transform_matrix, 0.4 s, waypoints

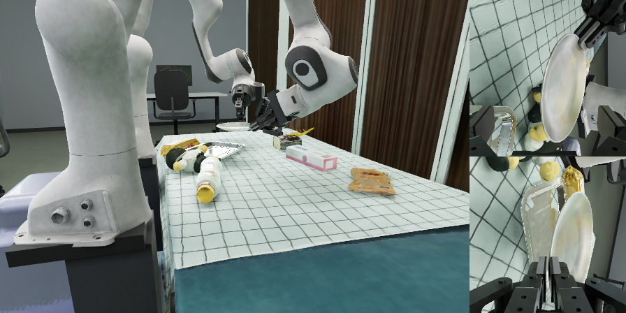R 384 60 133, -51 70 -49, -29 40 87, 4. L 370 205 143, -31 -82 -49, -17 -46 87, 85. Camera 105 -795 280, 23 94 -26, 97 -24 -1
right matrix: -0.809 -0.290 -0.512 0.384 -0.588 0.398 0.704 0.060 0.000 0.870 -0.492 0.133; gripper: 0.004
left matrix: 0.936 -0.169 -0.308 0.370 -0.352 -0.457 -0.817 0.205 -0.003 0.873 -0.487 0.143; gripper: 0.085

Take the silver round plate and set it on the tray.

right matrix: -0.809 -0.290 -0.511 0.384 -0.587 0.403 0.702 0.060 0.003 0.868 -0.496 0.132; gripper: 0.000
left matrix: 0.935 -0.173 -0.308 0.371 -0.354 -0.457 -0.816 0.206 0.000 0.872 -0.489 0.143; gripper: 0.081
